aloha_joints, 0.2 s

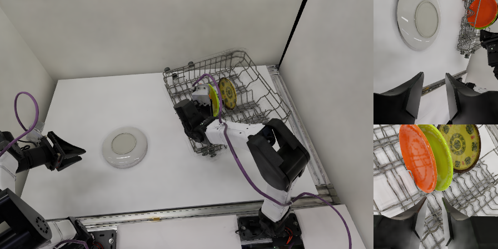R joints 38 104 63 -1 54 20, 416 -149 124, 84 -37 -38, -29 -92 25, 25. L joints 34 75 52 -52 53 -4, 254 313 166, 58 -58 -58, 22 -57 79, 39. Camera -118 -34 846, 56 -3 -83, -8 -100 -2
[0.599, 1.316, 0.910, -0.903, 0.933, -0.073, 0.46, 0.666, 1.814, 1.103, -0.012, 0.951, 0.344, 0.30]

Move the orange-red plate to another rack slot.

[0.599, 1.316, 0.910, -0.903, 0.933, -0.073, 0.47, 0.615, 1.859, 1.113, 0.074, 0.909, 0.290, 0.30]
